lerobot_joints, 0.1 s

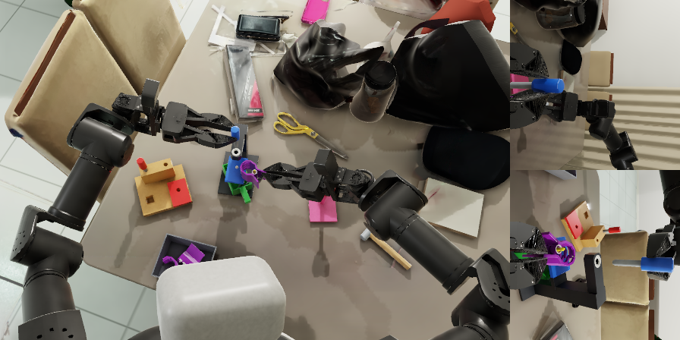R joints -56 -58 72 -101 -55 9 30, 500 -59 140, 29 86 -42, 95 -32 2, 4. L joints -52 31 -37 -72 39 13 -76, 537 27 269, -8 -99 -14, -100 8 0, 19. Camera 32 -48 1164, 42 2 -91, 7 -100 1
{"right_j1.pos": -56.3, "right_j2.pos": -58.3, "right_j3.pos": 72.2, "right_j4.pos": -101.2, "right_j5.pos": -54.9, "right_j6.pos": 8.9, "right_j7.pos": 30.1, "right_grip.pos": 4, "left_j1.pos": -52.1, "left_j2.pos": 31.3, "left_j3.pos": -36.9, "left_j4.pos": -71.9, "left_j5.pos": 38.7, "left_j6.pos": 13.4, "left_j7.pos": -76.4, "left_grip.pos": 20}

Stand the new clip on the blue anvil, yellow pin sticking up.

{"right_j1.pos": -56.6, "right_j2.pos": -57.4, "right_j3.pos": 72.3, "right_j4.pos": -100.5, "right_j5.pos": -54.9, "right_j6.pos": 9.3, "right_j7.pos": 30.0, "right_grip.pos": 0, "left_j1.pos": -52.1, "left_j2.pos": 31.3, "left_j3.pos": -36.9, "left_j4.pos": -71.9, "left_j5.pos": 38.7, "left_j6.pos": 13.4, "left_j7.pos": -76.4, "left_grip.pos": 0}
